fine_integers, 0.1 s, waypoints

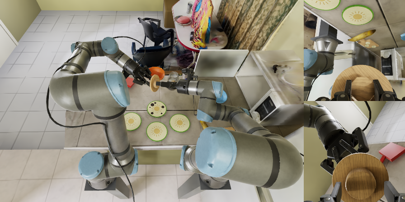R 414 -14 295, 43 83 -34, 51 -54 -67, 66. L 436 35 278, -45 -79 -42, 88 -48 -4, 34. Camera -191 47 997, 57 -2 -82, -1 -100 1
41362,-1412,29493,-19931,-3010,-8294,6564,43633,3481,27793,19439,11912,-12773,3411

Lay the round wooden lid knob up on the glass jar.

40146,-3437,30391,-20019,-2936,-8296,6562,43703,3518,27840,19477,11883,-12683,0
